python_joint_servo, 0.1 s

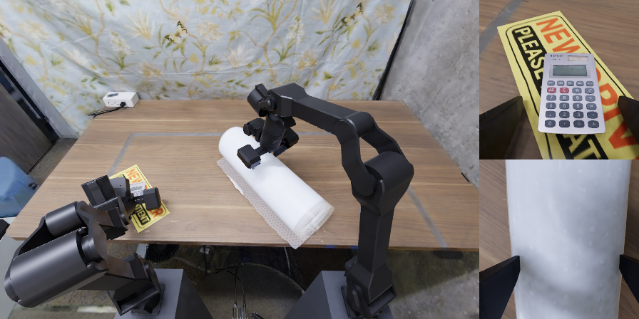R joints 30 112 98 -66 -2 -7, 355 -43 112, 13 11 -99, 59 -81 -1, 86. L joints 32 76 14 21 14 11, 277 375 18, 75 19 -63, 25 -97 0, 86. Camera -121 20 623, 68 2 -73, 2 -100 -1
right.servo_j([0.519, 1.948, 1.705, -1.154, -0.029, -0.114])
right.gripper.move(0.086)
left.servo_j([0.559, 1.320, 0.240, 0.373, 0.239, 0.197])
left.gripper.move(0.086)

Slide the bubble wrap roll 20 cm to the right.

right.servo_j([0.492, 1.936, 1.676, -1.155, -0.023, -0.138])
left.servo_j([0.559, 1.289, 0.253, 0.328, 0.238, 0.197])
